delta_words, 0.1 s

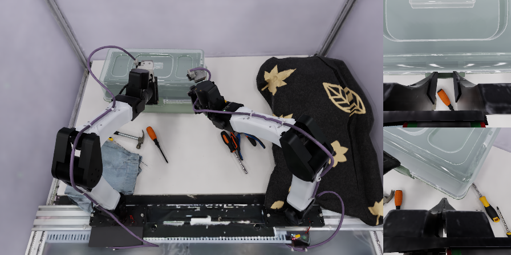R -17 779 575, -39 45 80, 90 -1 44, 0. L -190 794 614, 6 59 80, 100 -1 -6, 31. Camera 948, -3 86 50, 100 4 0

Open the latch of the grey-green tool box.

R right 1 down 2 near 1 tipaway 0 L left 5 down 25 near 31 tipnear 3 tipleft 1 close 1
